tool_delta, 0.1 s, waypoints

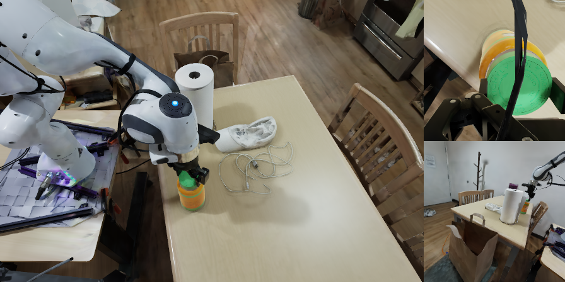R -77 760 384, 1 100 0, 87 -1 -50, 69. Camera 938, -1 82 57, 100 1 0

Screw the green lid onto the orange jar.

R500497500501499508460
